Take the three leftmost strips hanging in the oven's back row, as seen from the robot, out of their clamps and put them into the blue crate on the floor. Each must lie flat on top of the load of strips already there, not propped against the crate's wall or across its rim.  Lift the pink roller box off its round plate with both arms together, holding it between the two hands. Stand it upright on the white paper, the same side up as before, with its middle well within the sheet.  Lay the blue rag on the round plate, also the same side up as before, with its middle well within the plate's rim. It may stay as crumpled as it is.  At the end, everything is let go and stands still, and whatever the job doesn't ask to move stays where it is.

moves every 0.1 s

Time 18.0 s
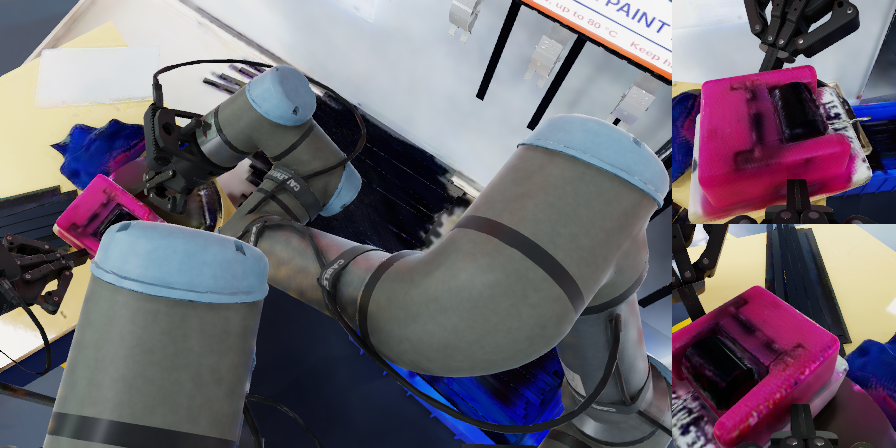C570 R427731340426566487483500598000 L411730317556566550567500425000

R498486497 L502488501
R498484497 L502486501
R498481497 L501484501
R498482497 L501484501
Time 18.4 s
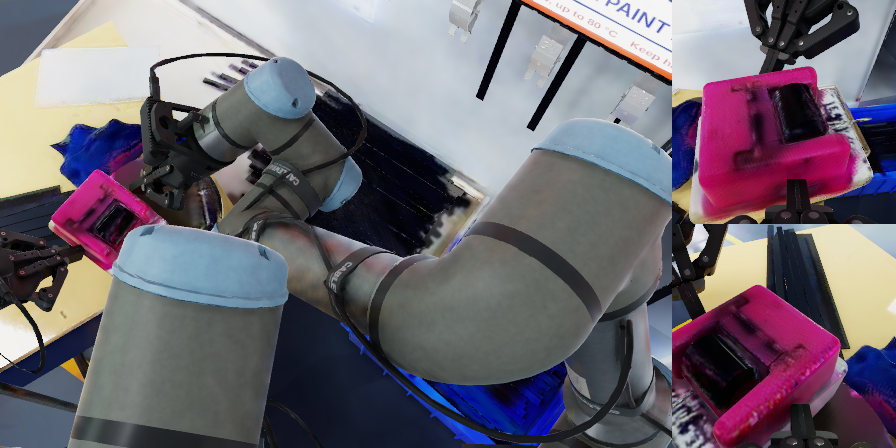C570 R427726340426566487483500598000 L411725316556566550567500425000

R498487497 L501490501
R498493497 L502496501
R498497497
R498497497
R498497497
R498497497
R498497497
R498497497
R498497497
R498497497
R498497497
R498497497
R498497497
R497497502500501500500 L500499506500502499500
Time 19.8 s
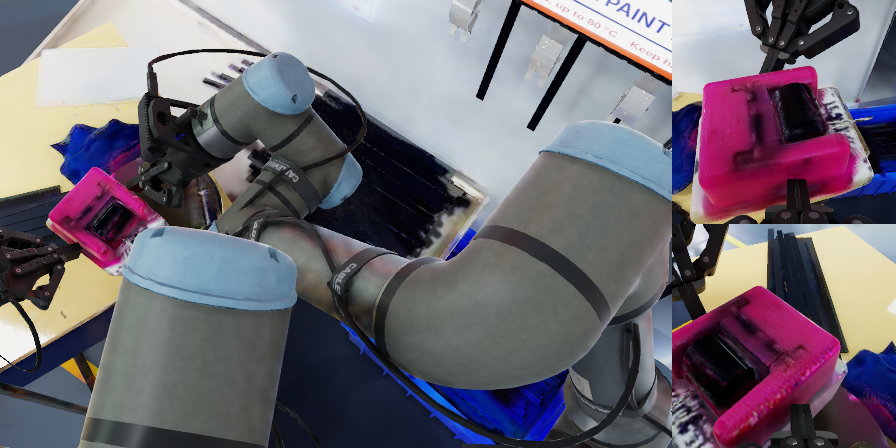C570 R427725340426566487483500598000 L411724317556566550566500425000

R496497506500502500500 L498499512500503500500
R495497510500503500500 L496499516500504500500
R496499510500503500500 L496500517500504500500
R495499510500503500500 L496500517500504500500
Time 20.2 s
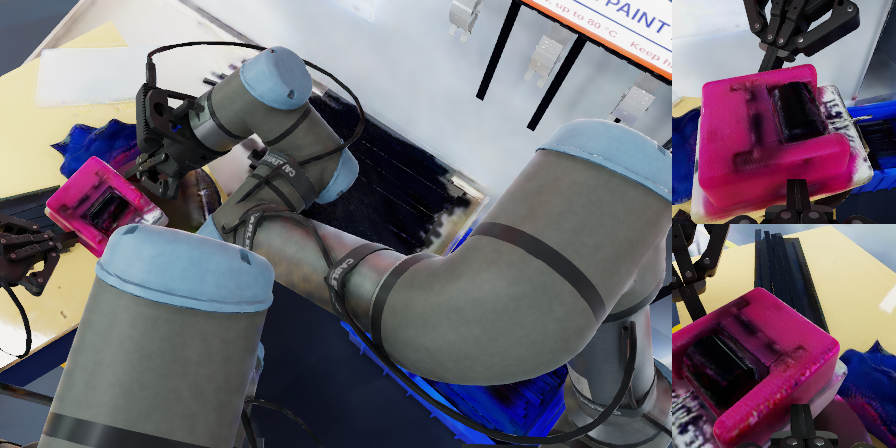C570 R426724344426566490487500599000 L409724321558567547563500422000

R496499510500503501500 L497500517500504500500
R495499510499503501500 L497499516500504500500
R496499510499504501500 L497499516500504500500
R495499510500504500500 L497499516500504500500
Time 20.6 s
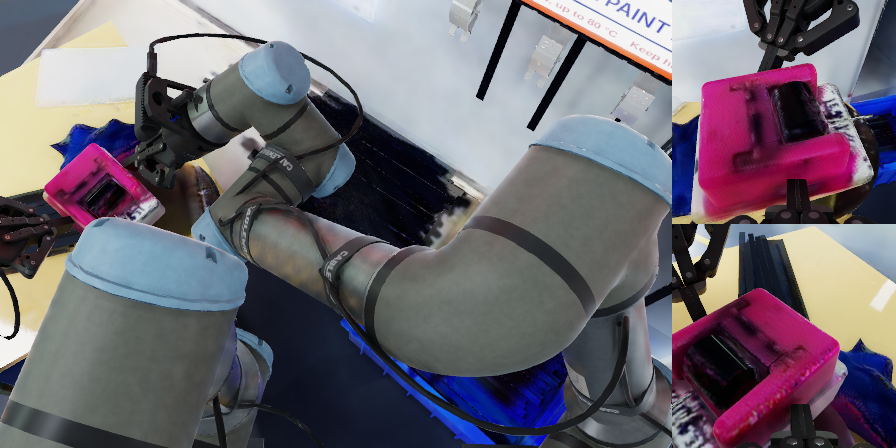C570 R425724349425566494492500600000 L407724327560567543559500419000

R496499510500503500500 L497500517500504500500
R495499510500503500500 L497500517500504500500
R495499510499503500500 L497500517500504500500
R495499509500504500500 L497499516500504500500
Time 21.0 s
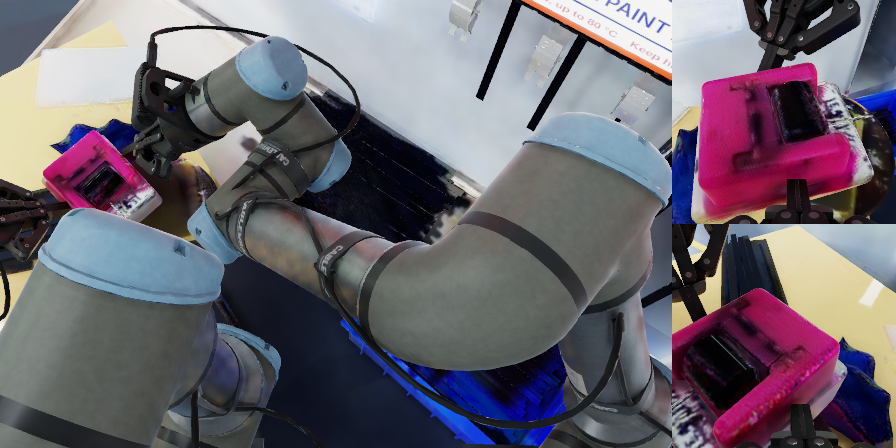C570 R424724354425566497497500600000 L405724332562568540555500416000

R495499510500503500500 L497499517500504500500
R496499509500503501500 L498500516500504500500
R495499510500503501500 L498500517500504500500
R495499509500503501500 L498500516500504500500
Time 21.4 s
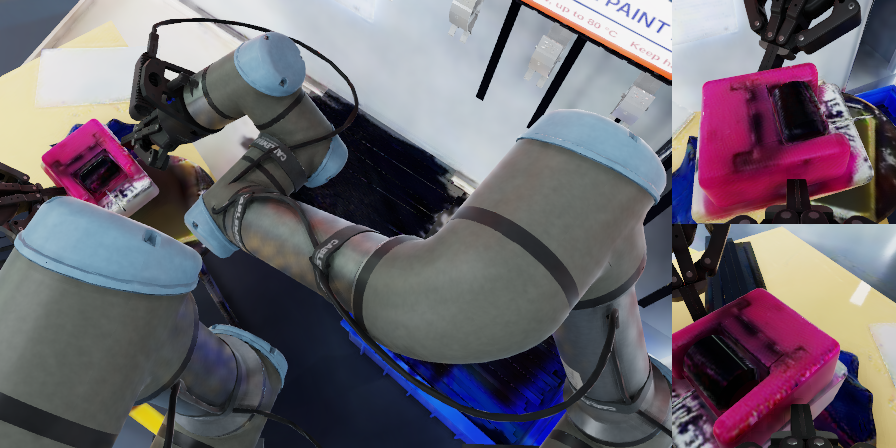C570 R423724358425566501502500600000 L403724338563568537551500414000

R495499510500503500500 L497500517500504501500
R495499509500503500500 L498500516500504500500
R495499510500504500500 L498500517500504500500
R495499510500503500500 L498499516500504500500
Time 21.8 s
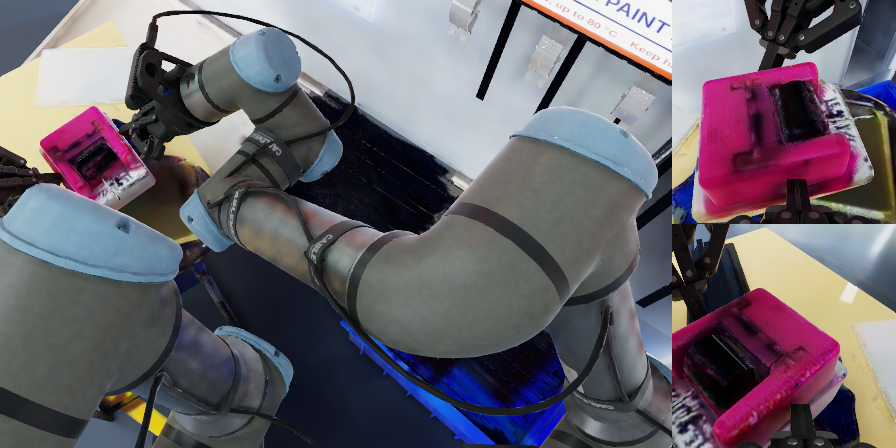C570 R422724362425566505507500600000 L401724343564569534546500411000

R494499510500503500500 L498500516500504500500
R495499509499503501500 L498500516499504500500
R495499509499504501500 L498500516499504500500
R495499509500503501500 L498499517500504500500
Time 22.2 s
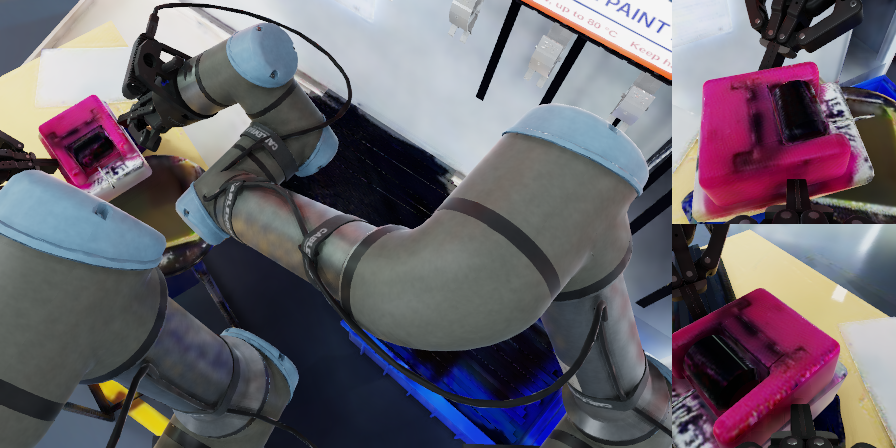C570 R421724367425566509512500599000 L399724348565570530542500409000

R494499510500503500500 L498500516500504500500
R494499510500503500500 L499500516500504500500
R495499510500503500500 L499500516500504500500
R495499509500503500500 L499500517500504500500
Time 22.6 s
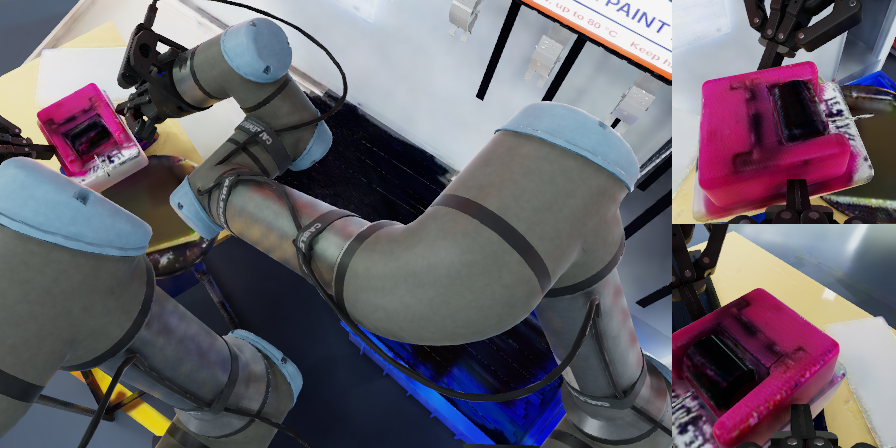C570 R419724371426566512516500599000 L397724354566570527538500407000

R495499509500503500500 L499500517500504500500
R494499509500504501500 L499500516500504500500
R494499509500503501500 L499500516500504500500
R494499509500503501500 L499500516500504500500
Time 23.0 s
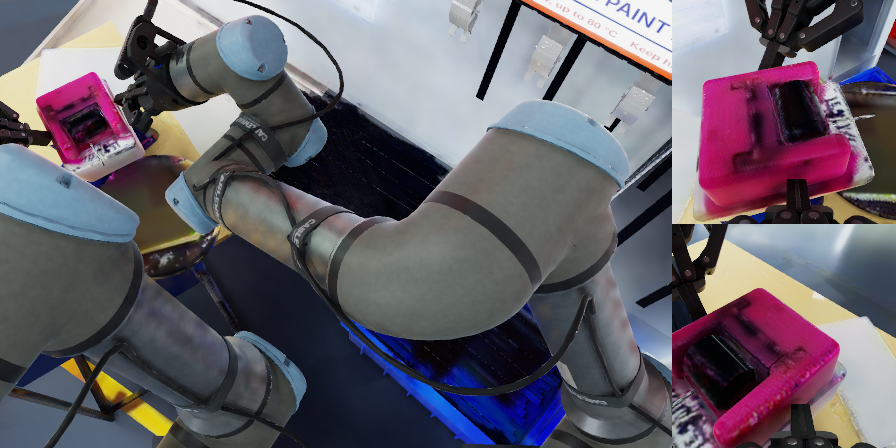C570 R418724375426566516521500598000 L395724359567571524533500406000

R494498510500503500500 L499500517499504500500
R494499510500504500500 L499500517499505500500
R494499509500503500500 L499500516500505500500
R494499508500503500500 L499500516500504500500
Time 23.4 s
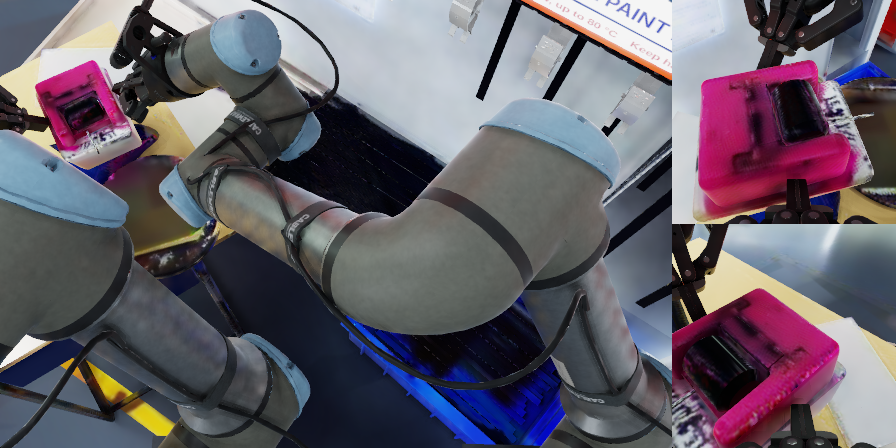C570 R417724380428566520526500597000 L393724365567571520528500404000

R494499509500503500500 L499500516500504500500
R494499509499503500500 L499500517500504501500
R494499509499503501500 L499500516500504501500
R494499509500503501500 L499500516500504500500
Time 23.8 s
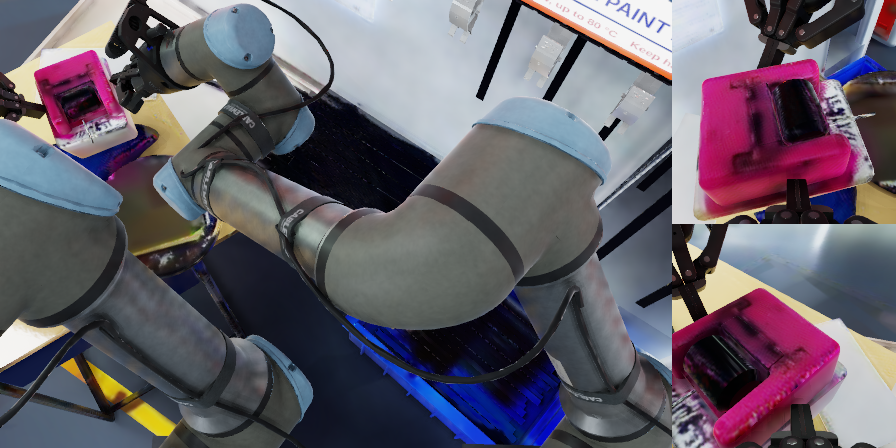C570 R416724384428566523530500595000 L391724370567572517524500403000

R494499509500503501500 L500500517499504500500
R494499510500503500500 L500500516500504500500
R494499509500503500500 L499500517500504500500
R494499509500503500500 L500500516500504500500
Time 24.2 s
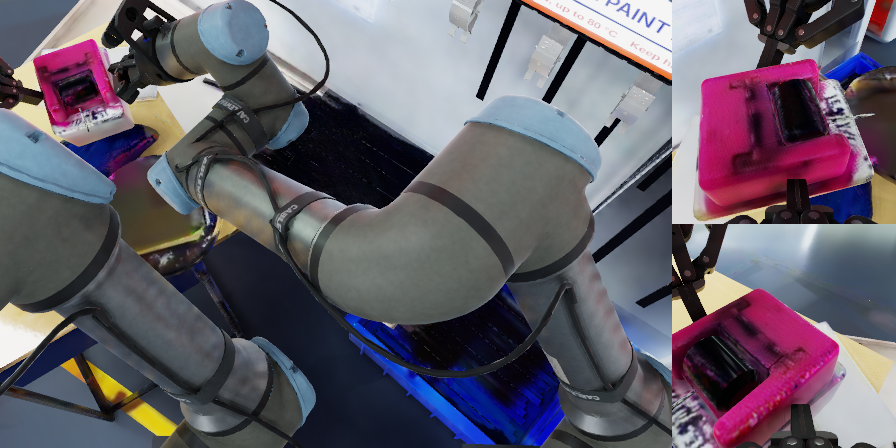C570 R415724388430566526535500594000 L389723376567573513519500402000

R494499509500503500500 L499501517500505500500
R493499509500504500500 L499501516500504500500
R493499509500504501500 L500500517500504500500
R493499509500503501500 L500500516499504500500
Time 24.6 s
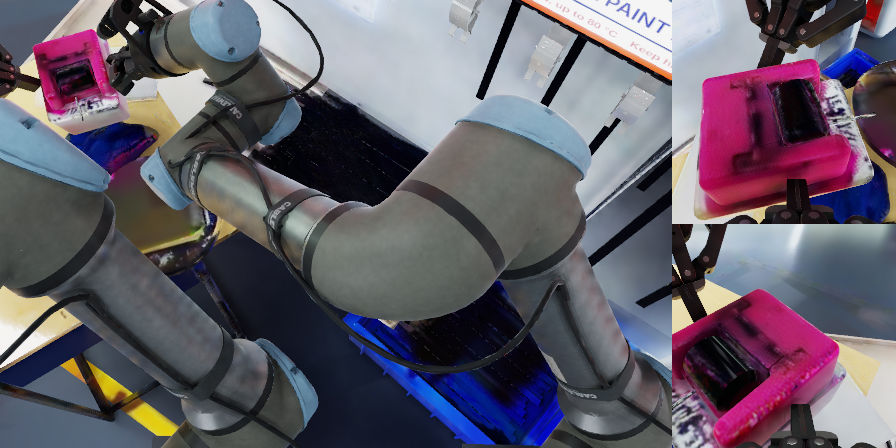C570 R414724393431566530540500592000 L387724381567573510515500401000

R493499509500503501500 L500500516499505500500
R494499509500503500500 L500501516500505500500
R494499509500503500500 L500500516500504500500
R493499509500503500500 L500500517500504500500
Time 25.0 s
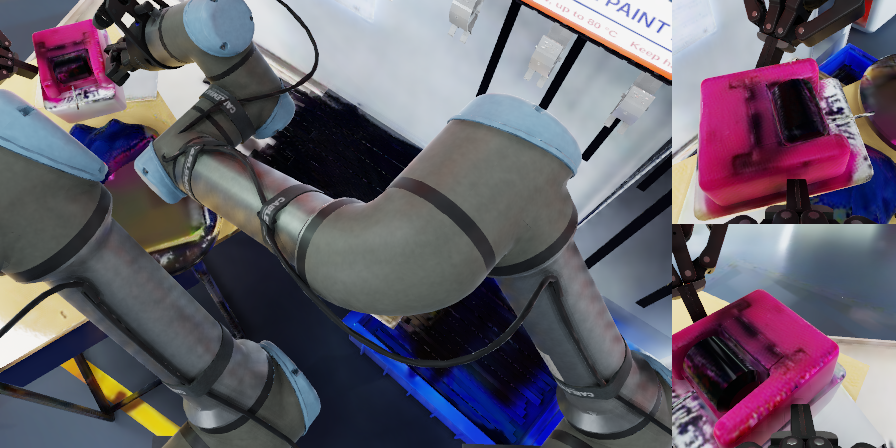C570 R412724397432566533544500590000 L386723387567574506509500400000

R493499509500503500500 L500500517500504500500
R493499509500503500500 L500501517500504500500
R493499509500503500500 L500501516500504500500
R493499509500503501500 L500500516500504500500
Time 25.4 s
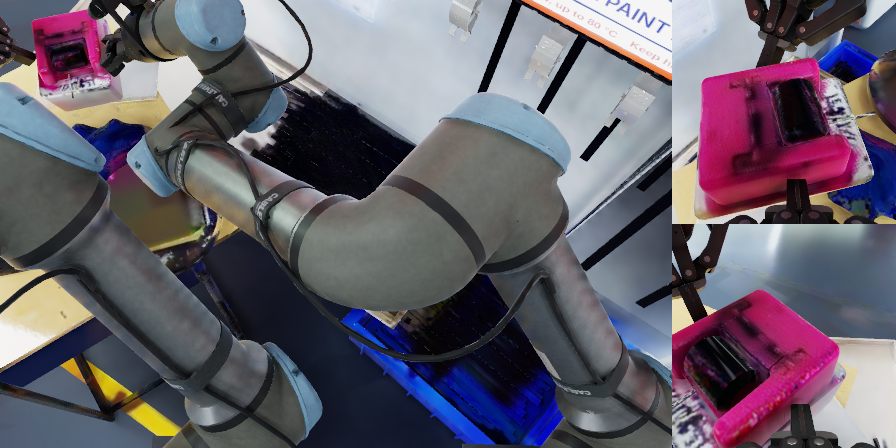C570 R411724401434566536548500588000 L384724393567574503505500400000

R493499509500503501500 L500500516500504500500
R493499509500503500500 L500501517500504500500
R493499509500504500500 L501501517500504500500
R493501509500504500500 L501503516500505500500
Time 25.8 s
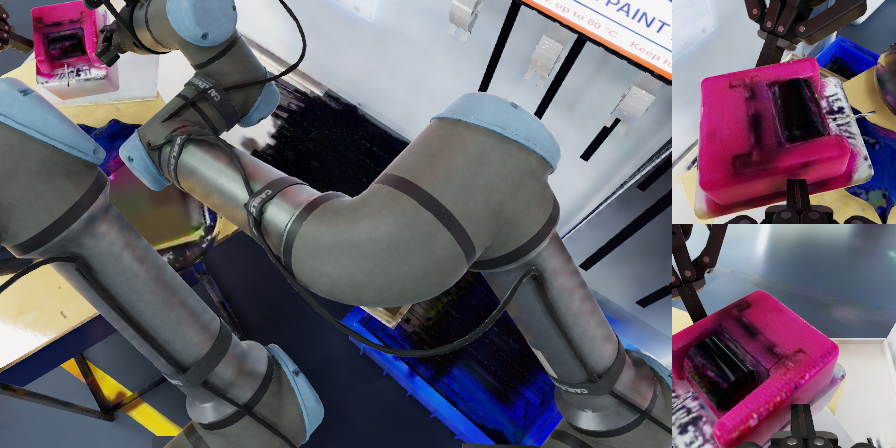C570 R410724405436566540553500585000 L382724398566575500500500400000

R493503508500503501500 L500504516499504500500
R493504508500502500500 L500505516499504500500
R494507507500502500500 L501508514500503500500
R494509506500502500500 L502511512500503500500
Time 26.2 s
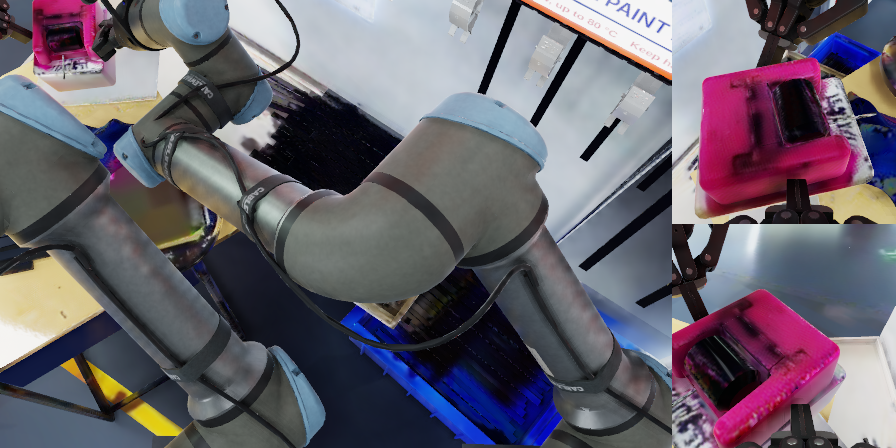C570 R408726409438566542556500583000 L381726403566575497496500400000

R495511505500502501500 L503513510500503500500
R495512502 L503514507
R496514500 L504516504
R496514499 L504517503
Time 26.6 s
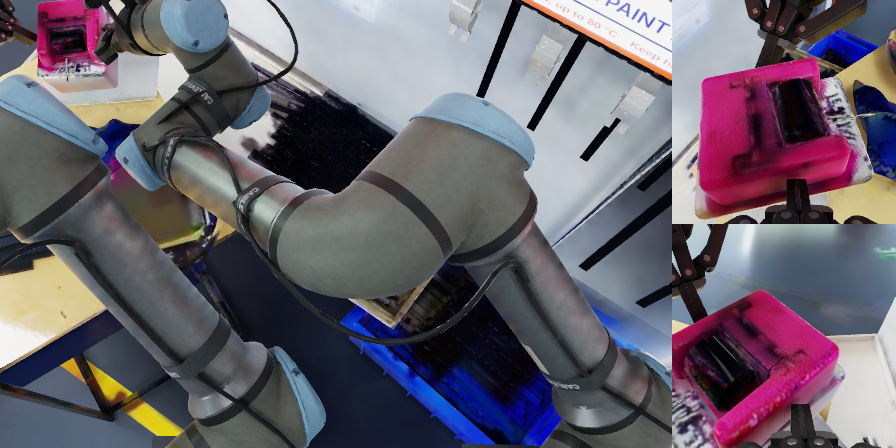C570 R408731411438566543557500582000 L380731405565576496494500400000

R496515499 L505517502
R497515498 L505517502
R497515498 L505517501
R497514498 L505517501
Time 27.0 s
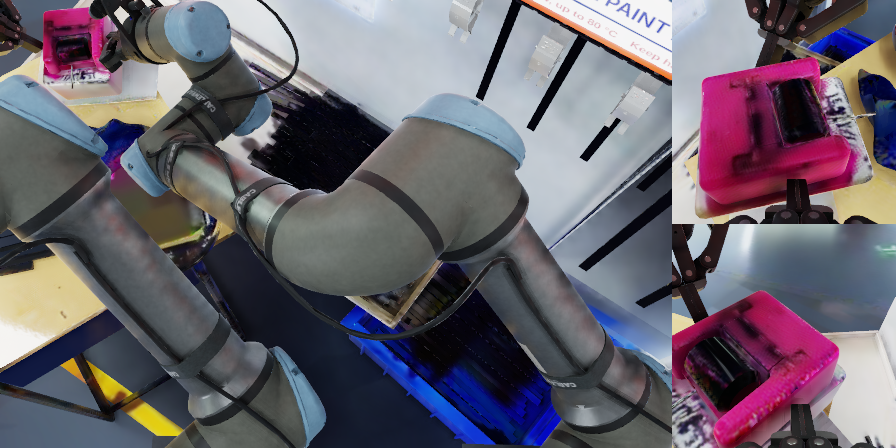C570 R408737411438566543557500582000 L380736405565576496494500400000

R497516498 L505518501
R497515497 L505517501
R497512497 L505514501
R497509497 L505510501
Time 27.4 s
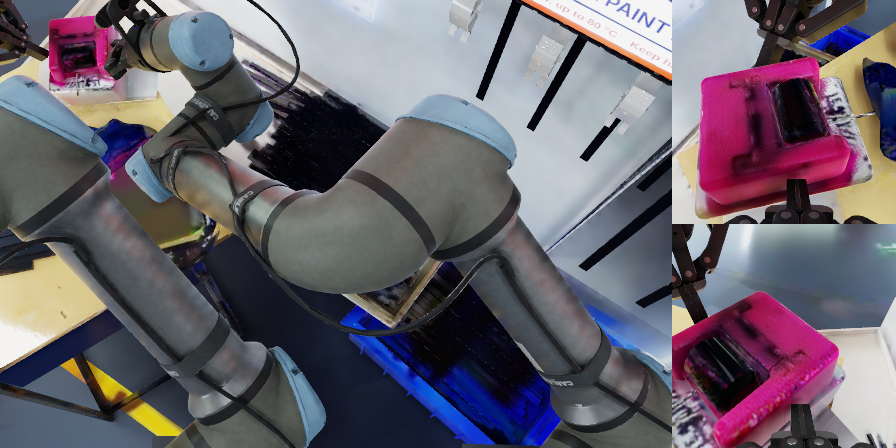C570 R408742411438566543557500582000 L380742405565576496494500400000

R498506498 L504507501
R499504499 L503505501
R500504499 L502504500
R501503500 L501503500
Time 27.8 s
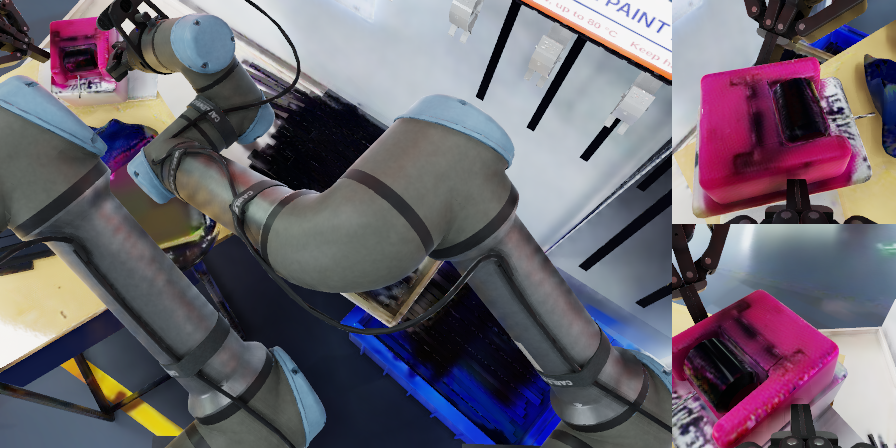C570 R408743411438565543557500582000 L380743405566575496494500400000

R504502501 L498501500
R507502501 L494501499
R512501501 L489499499
R514498501 L487499498
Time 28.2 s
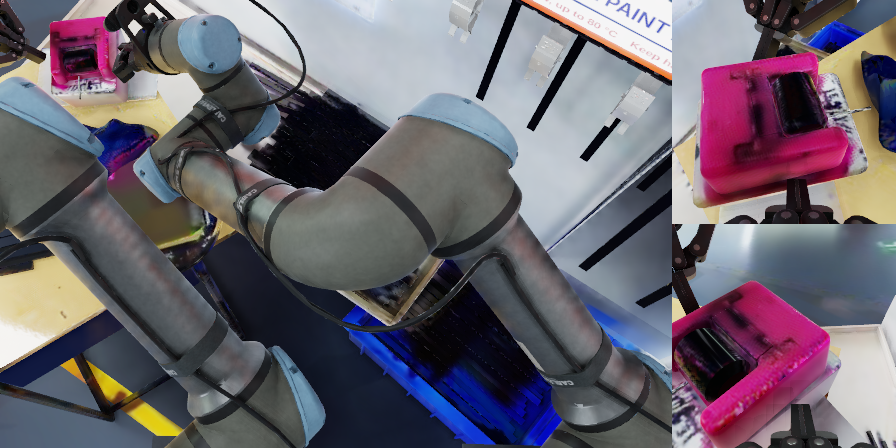C570 R411744411438566543557500582000 L378743405566575496494500400000

R510495501 L491499499
R506492501 L494495499
R505488501 L495490499
R507487501 L494488499
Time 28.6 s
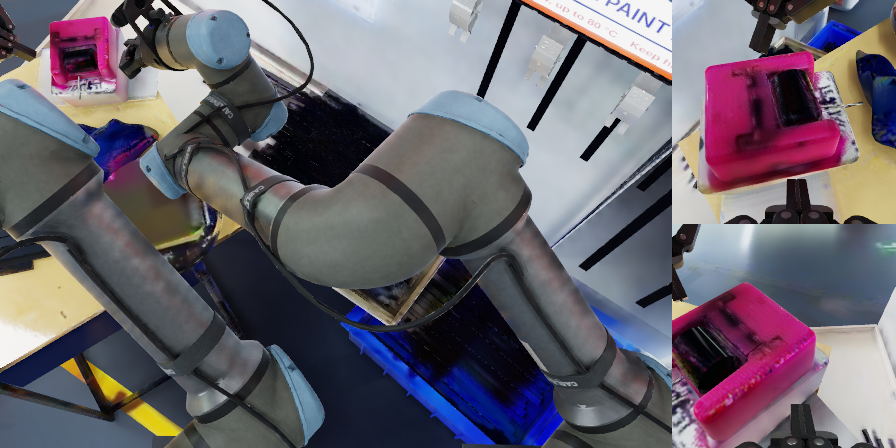C570 R413742412438566543557500582000 L375740404566575496494500400000

R505487500500501500540 L496487497
R503487500500501500540 L498487496
R502487500500500500540 L500485495
R501487500500500500529 L500482496500500501540
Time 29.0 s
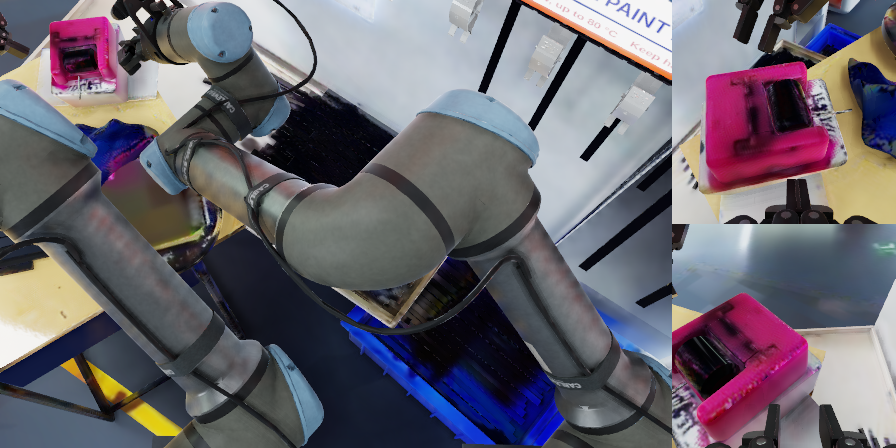C570 R415738412438566543557500582035 L374736403566575495493500400000

R501487500500500500516 L501481496500500501540
R500488500 L501485497500500500540
R499492500 L501491498501500500540
R499495500 L500496500501500500540
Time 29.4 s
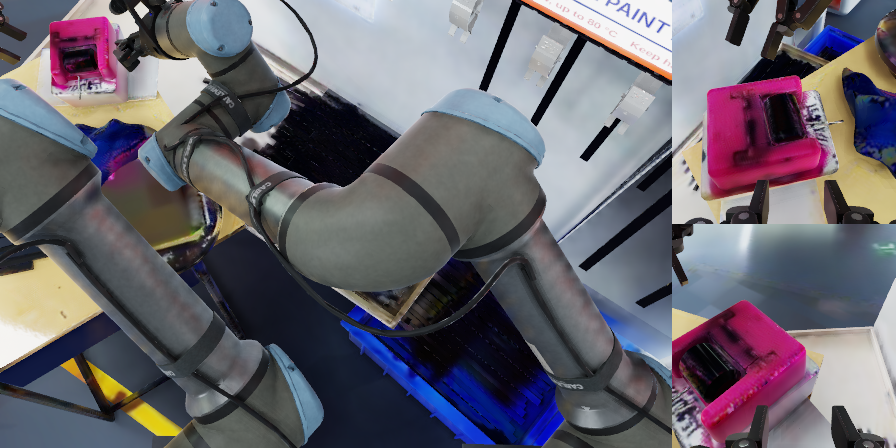C570 R415736412438566543558500582045 L375732402566575495493500400046

R499496500 L500498500500500500540
R500497499 L500498501500500500530
R500497499 L501500500500500500517
R500498500
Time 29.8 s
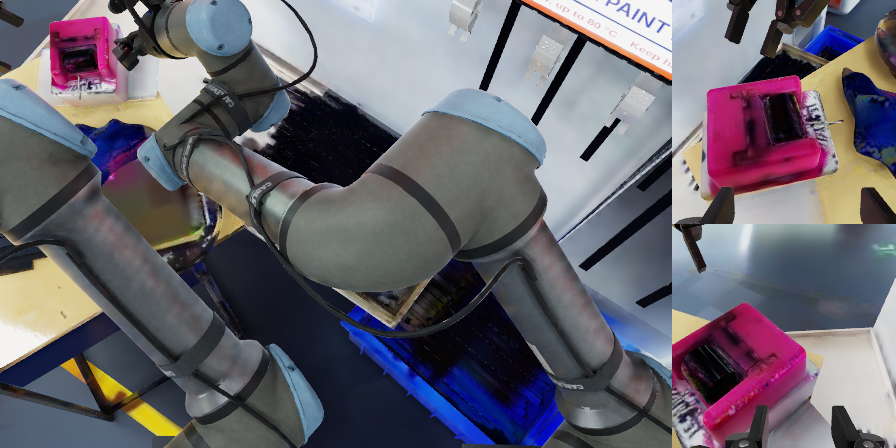C570 R415735412438566543558500582045 L375732402566575496493500400082

hold
hold
hold
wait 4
R506501501500502499500
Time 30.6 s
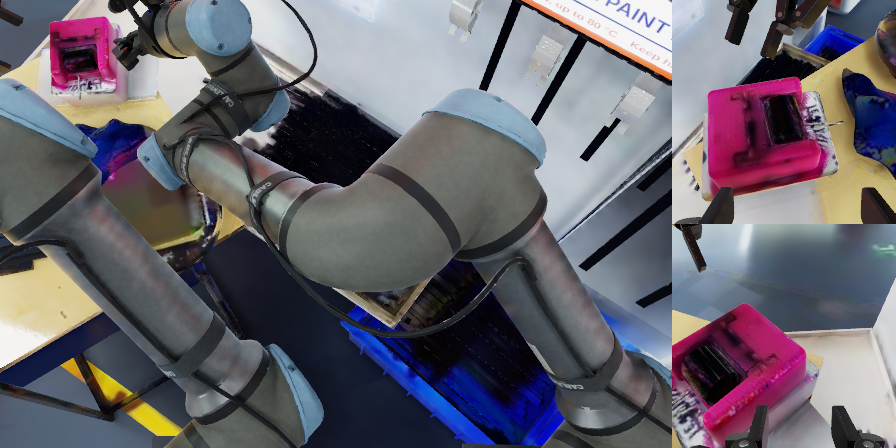C570 R415735412438566543558500582045 L375731402566575496493500400082

R522504506498508498500
R547507512497517497500
R574509516496526497500
R598509516497534497500
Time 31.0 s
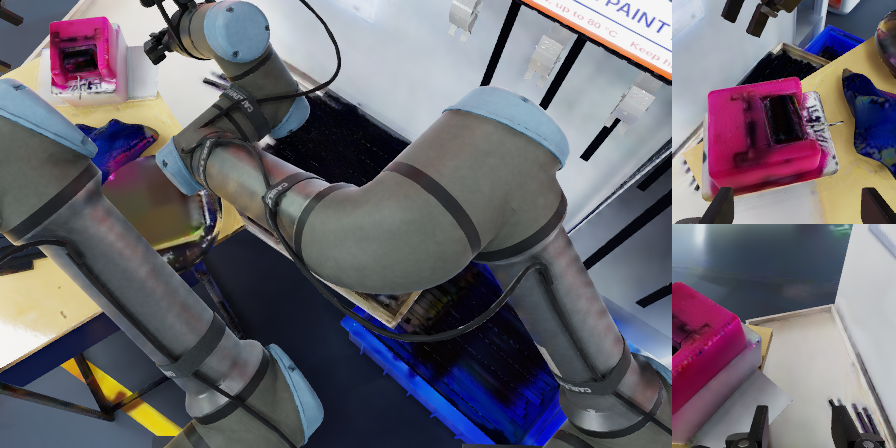C570 R433738417452570554575500566045 L375731402566575496493500400082

R618508512498540497500
R634505505500544497500
R646500495502546497500
R652494484506547498500
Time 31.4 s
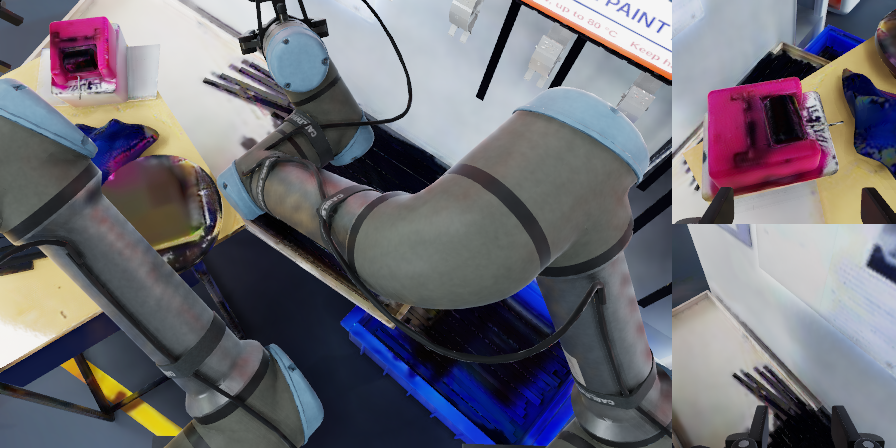C570 R483740419491570570599496516045 L375731402566575496493500400082

R652487473509546498500
R645483464512543498500
R633479458514538497500
R616478456514532497500
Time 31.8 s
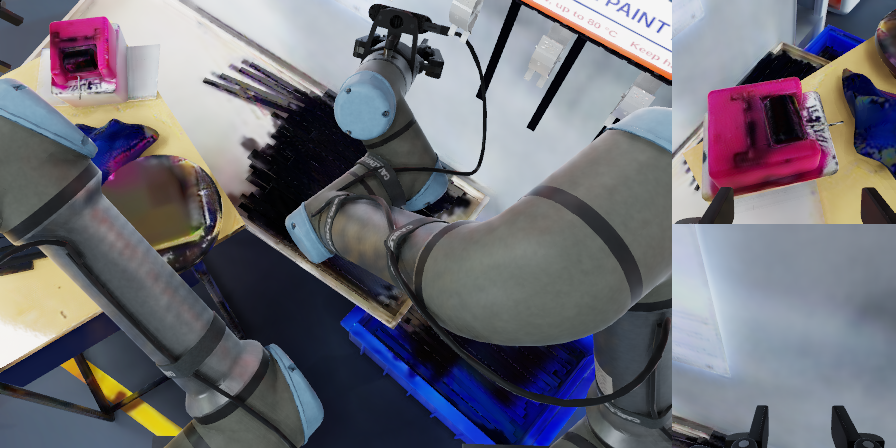C570 R535733408532559574593495464045 L375731402566575496493500400082

R595479458513526498500
R571482466511520498500
R543488478508512499500
R519494490503505499500
